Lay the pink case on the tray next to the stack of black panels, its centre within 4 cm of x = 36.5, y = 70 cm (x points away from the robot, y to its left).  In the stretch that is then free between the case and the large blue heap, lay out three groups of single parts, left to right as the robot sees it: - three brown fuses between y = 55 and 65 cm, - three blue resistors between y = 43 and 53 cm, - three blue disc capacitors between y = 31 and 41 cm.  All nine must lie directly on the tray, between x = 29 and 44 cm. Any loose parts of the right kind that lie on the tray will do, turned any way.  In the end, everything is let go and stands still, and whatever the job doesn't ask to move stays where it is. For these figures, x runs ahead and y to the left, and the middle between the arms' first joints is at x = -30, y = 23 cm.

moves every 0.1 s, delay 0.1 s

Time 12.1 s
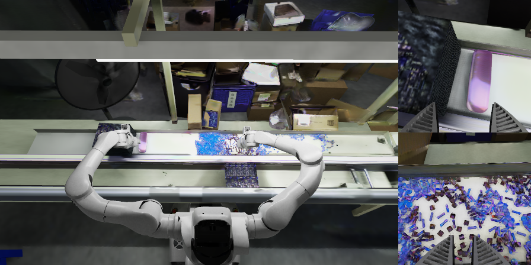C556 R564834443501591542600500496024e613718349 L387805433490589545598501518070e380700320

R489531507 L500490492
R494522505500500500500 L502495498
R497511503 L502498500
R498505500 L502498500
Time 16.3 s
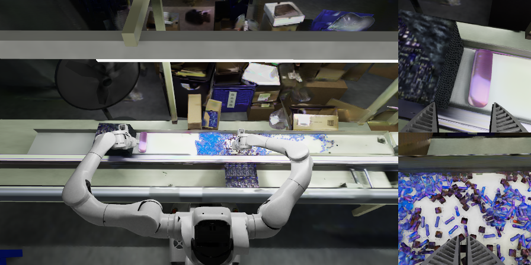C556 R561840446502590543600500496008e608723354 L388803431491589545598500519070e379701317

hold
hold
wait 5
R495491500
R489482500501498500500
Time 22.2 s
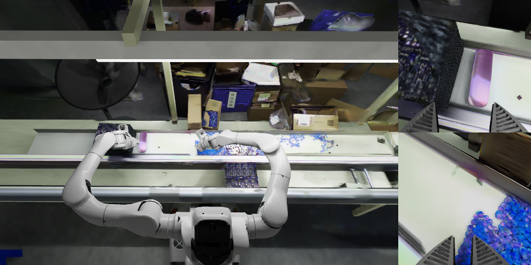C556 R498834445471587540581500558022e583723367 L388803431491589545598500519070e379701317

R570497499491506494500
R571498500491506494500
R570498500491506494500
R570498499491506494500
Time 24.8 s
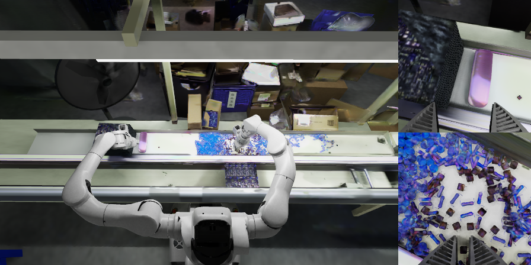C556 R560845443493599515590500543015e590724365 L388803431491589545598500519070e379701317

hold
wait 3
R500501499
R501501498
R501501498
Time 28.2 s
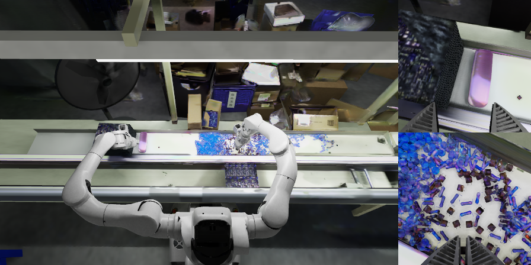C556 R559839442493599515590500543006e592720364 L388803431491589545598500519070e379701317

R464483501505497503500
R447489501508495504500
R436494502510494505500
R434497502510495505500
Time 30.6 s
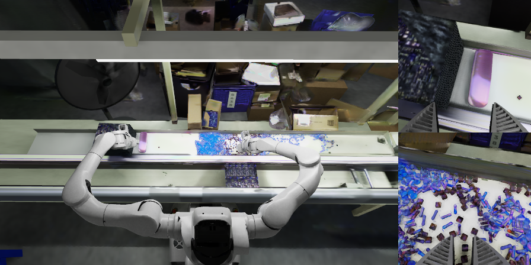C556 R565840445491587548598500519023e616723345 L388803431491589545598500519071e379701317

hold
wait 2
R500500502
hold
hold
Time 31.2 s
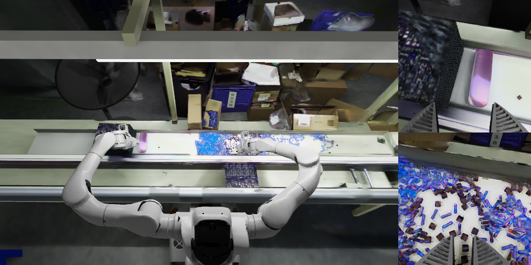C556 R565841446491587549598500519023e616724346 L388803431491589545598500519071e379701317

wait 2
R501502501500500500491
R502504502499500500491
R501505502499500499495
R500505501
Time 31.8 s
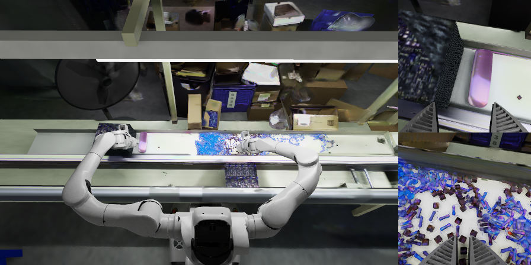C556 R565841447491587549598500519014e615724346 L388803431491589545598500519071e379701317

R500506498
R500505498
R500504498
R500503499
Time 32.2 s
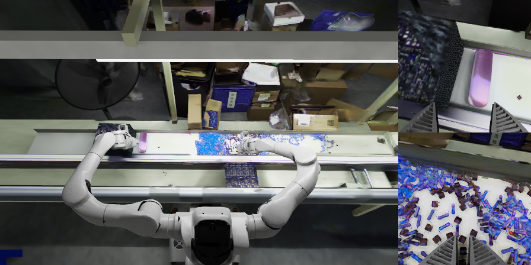C556 R565843447491587548598499519014e615725347 L388803431491589545598500519071e379701317

R500503500
R500502500
hold
hold
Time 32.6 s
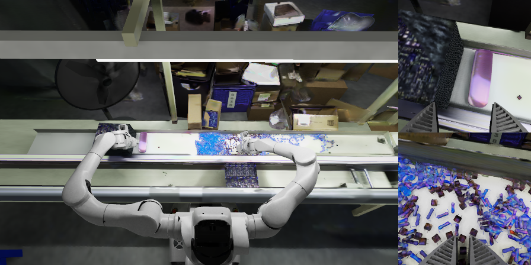C556 R565844446491587548598500519014e615725347 L388803431491589545598500519071e379701317

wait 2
R500500498
R500500497
R500501498
R502502499
R502502500
R502502500
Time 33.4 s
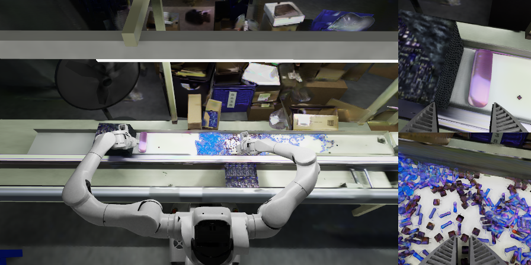C556 R565844446491587548598500519014e615725347 L388803431491589545598500519071e379701317

R502501500
R502501499
R502501499
R502501499
hold
hold
R501501500500500500492
R501501500500500501492
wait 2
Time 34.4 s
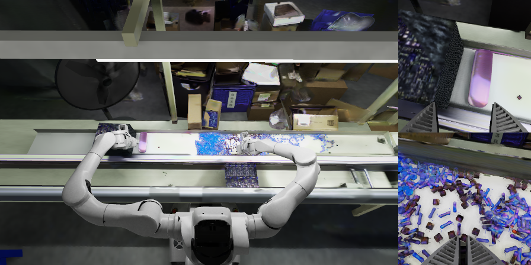C556 R565844446490587548598500519008e615725347 L388803431491589545598500519071e379701317

hold
hold
R501497499
R501494499
R500488500
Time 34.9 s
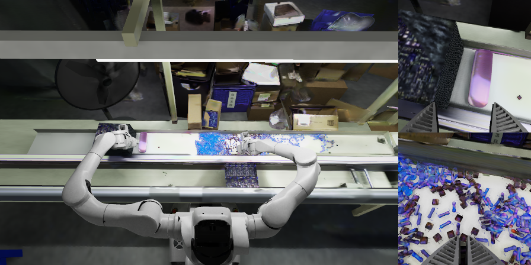C556 R565843446490587548598500519008e615725346 L388803431491589545598500519071e379701317

R499483500
R499488500
R499494500
R499498499
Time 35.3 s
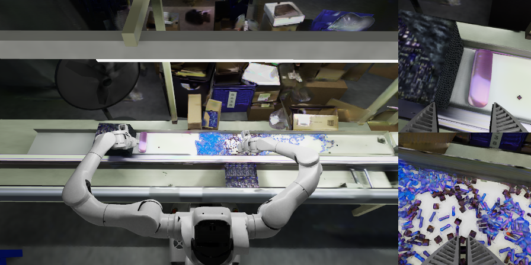C556 R566840447490587549598500519008e616723346 L388803431491589545598500519071e379701317

R498498499
R498498499
R498499499
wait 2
R492491499501499500500
R485482499502498500500
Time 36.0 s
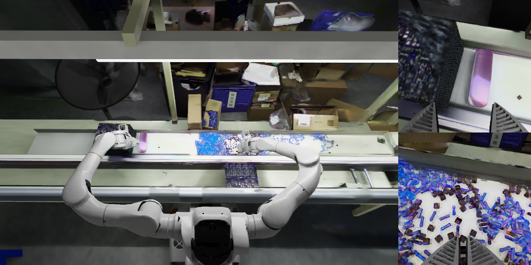C556 R565839446490587548598500519008e615723346 L388803431491589545598500519071e379701317

R463483500504495501500
R445489501505493501500
R432495499505492502500
R430500497505491502500
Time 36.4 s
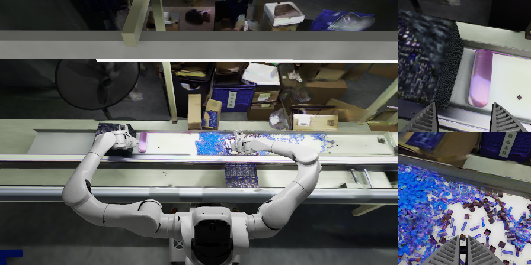C556 R546833446485584553596500527008e612722350 L388803431491589545598500519071e379701317

R429503496506490502500
R429503497506490502500
R428503496505491503500
R428502496505491503500
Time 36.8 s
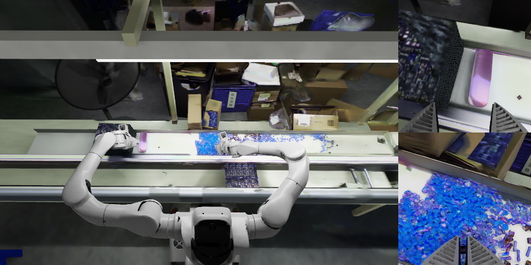C556 R515834446475579557592500540008e601726358 L388803431491589545598500519071e379701317

R429502496506491503500
R429502497506490503500
R429503496505490503500
R428502496505491503500
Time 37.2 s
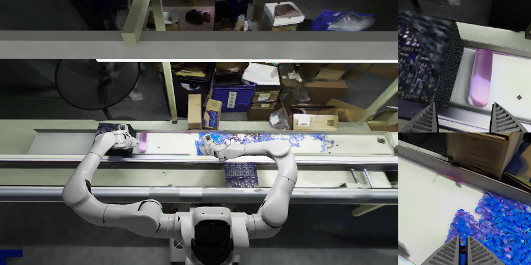C556 R488834446465573559586500551008e587732365 L388803431491589545598500519071e379701317

R428502495505491503500
R426502495505490504500
R426501495505490504500
R427501495505491504500
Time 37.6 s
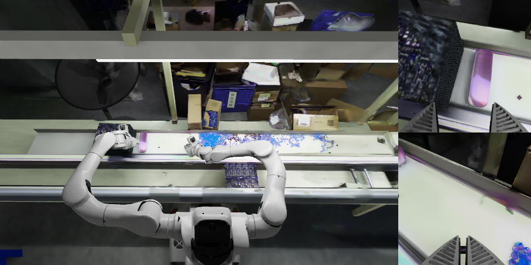C556 R461834445455567559579499562008e571739368 L388803431491589545598500519071e379701317

R427501494504491505500
R427501494504490505500
R427502495504491505500
R427504493504491505500
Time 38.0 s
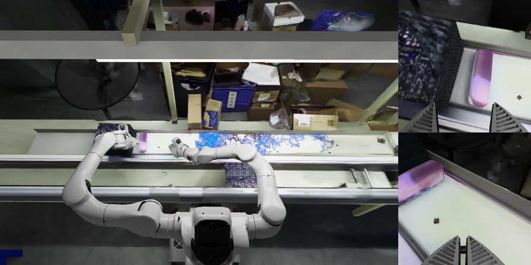C556 R433834446444560556571500571008e553747365 L388803431491589545598500519071e379701317

R437512492503492504500
R448519492503493503500
R471522493502496501500
R486523493
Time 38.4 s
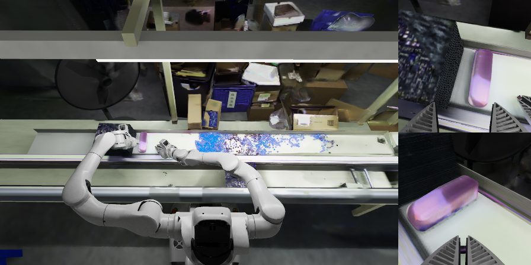C556 R417840445438556554566500576008e539756358 L388803431491589545598500519071e379701317

R495514496500499500516
R497506496500499500516
R498502497500499500510
R499502498
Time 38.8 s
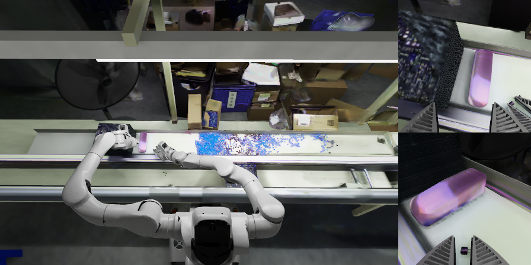C556 R416842444437556554565500576021e536759355 L388803431491589545598500519071e379701317

R499502498
R499501498
hold
hold
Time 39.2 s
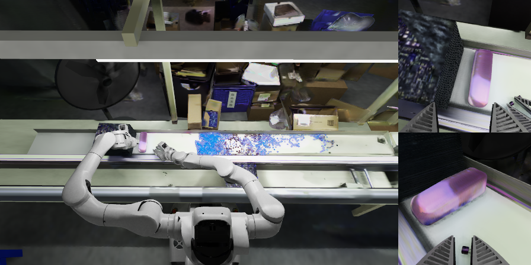C556 R416842444437556554565500576021e537758357 L388803431491589545598500519071e379701317

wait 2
R502488500
R504477500
R523471506499504499500
R540472509499507499500
R558481512499509498500
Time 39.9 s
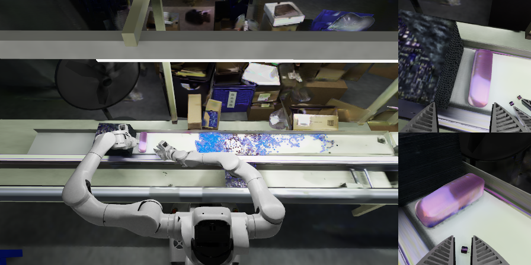C556 R423835442440558555567500574021e546751363 L388803431491589545598500519071e379701317

R568488513498510498500
R572493513497511498500
R574496513498511498500e552487504
R574497512498511498500e551489500
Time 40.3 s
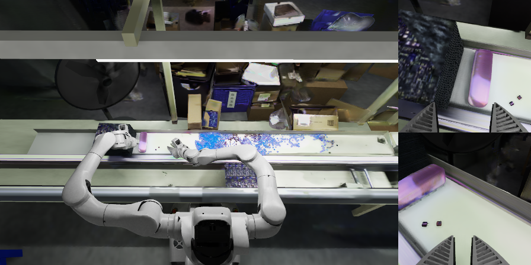C556 R454833445451563561578499563021e568742367 L388803431491589545598500519071e379701317

R573497511497511499500
R572495512497511499500
R574497511497511498500
R573496511498511499500
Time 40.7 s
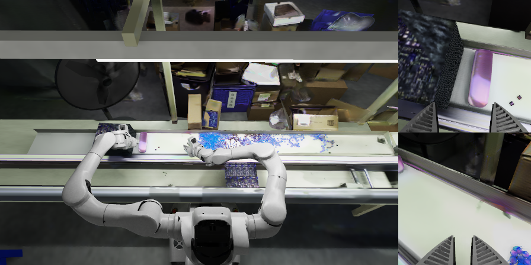C556 R482833448461566564585500552021e586738364 L388803431491589545598500519071e379701317

R573496511498511499500
R573496511497512499500
R573496511497512499500
R574497510497511499500
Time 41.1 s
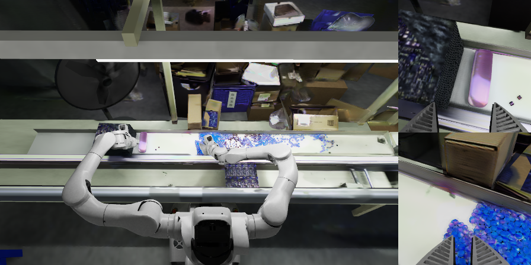C556 R510833450472569566592500539021e600733358 L388803431491589545598500519071e379701317

R574498509497511498500
R572497509497511499500
R572498509496511499500
R565501509497510499500
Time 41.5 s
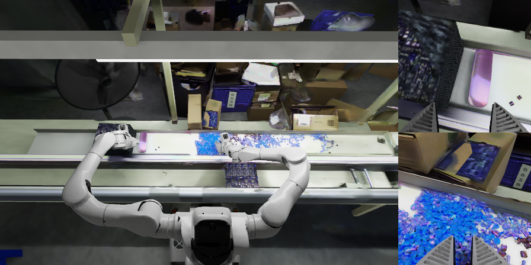C556 R534833452481573566596500527021e610731351 L388803431491589545598500519071e379701317

R557502511498508499500
R538508512498506500500
R524512514499504500500
R509516511
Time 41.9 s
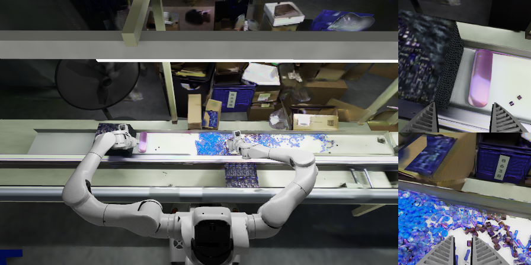C556 R552837457487575566598500519021e613731348 L388803431491589545598500519071e379701317

R501516510
R498509506
R498501503
R498498502
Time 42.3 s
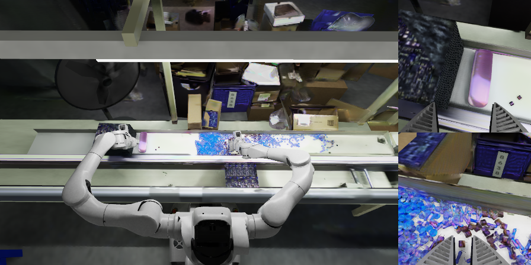C556 R552841459488575565598499519021e612732349 L388803431491589545598500519071e379701317

R498497503
R499497503
R499498502
hold
hold
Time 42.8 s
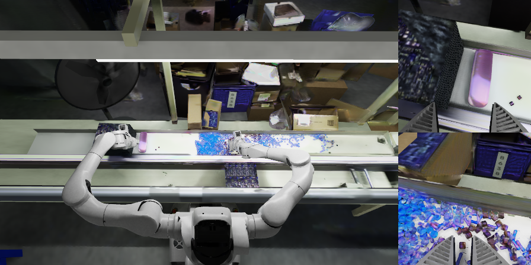C556 R552840459488575565598500519021e612733349 L388803431491589545598500519071e379701317

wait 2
R499502502500500500494
R499503504500500500494
R498505504
R498505503
R498505501
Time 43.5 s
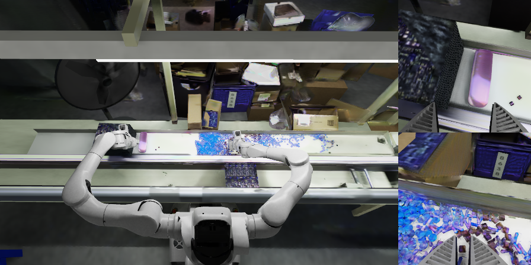C556 R551842461488575565598500519016e611734350 L388803431491589545598500519071e379701317

R499504500
R499504500
R499503500
R499502500
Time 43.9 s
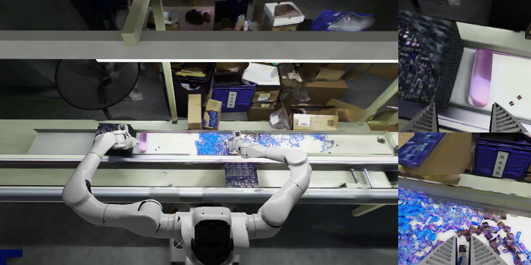C556 R551843461488575565598500519016e610734350 L388803431491589545598500519071e379701317

R500502500
hold
hold
hold
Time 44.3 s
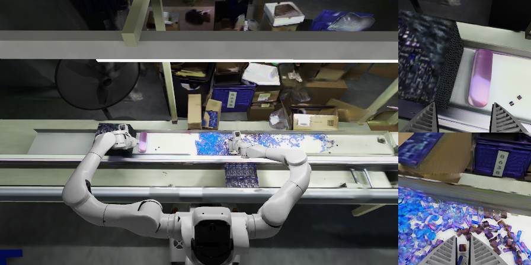C556 R551844461488575565598500519016e610735350 L388803431491589545598500519071e379701317

hold
R499501500
R499502500
R500501500
hold
hold
hold
R500502499
R500502499
R500502499
R500502499
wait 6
R500501499499500500491
R500501499499500500491
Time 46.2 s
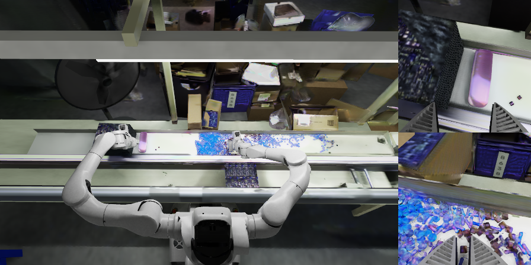C556 R551844461487574566598500519008e610735351 L388803431491589545598500519071e379701317

R501502498
R501501498
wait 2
R500498499
R500495499
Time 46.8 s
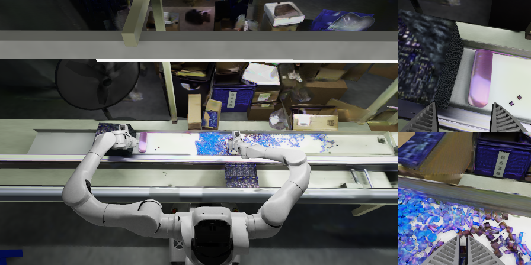C556 R551844461487575565598500519007e610734350 L388803431491589545598500519071e379701317

R500489499
R501483501
R502487502
R501493502
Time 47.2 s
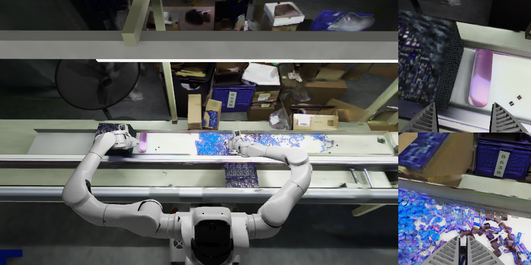C556 R551840460487575565598500519007e611733350 L388803431491589545598500519071e379701317

R501497501
R501497501
R501497502
R501498502
hold
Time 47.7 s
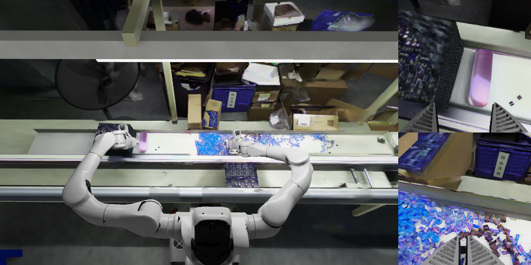C556 R551839460488575565598500519007e611731350 L388803431491589545598500519071e379701317

hold
R494490500
R489482499501499500500
R467483496502494501500
R450489493503491501500
R436494491504489501500
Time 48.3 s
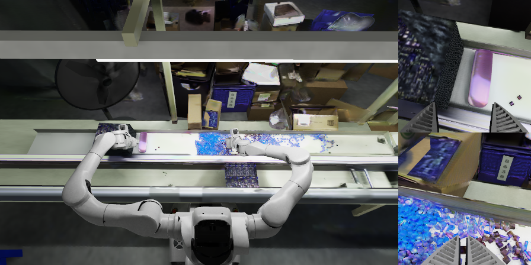C556 R540834459483574565597500525007e609731352 L388803431491589545598500519071e379701317

R432499490504488501500
R431503489504488502500
R430502489504488502500
R431502488504488502500
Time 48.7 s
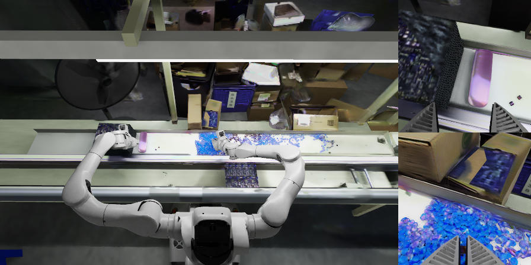C556 R511833456470569566591500542007e599734359 L388803431491589545598500519071e379701317

R431502488504488502500
R430503488503488502500
R429502488503488502500
R429502488504487503500
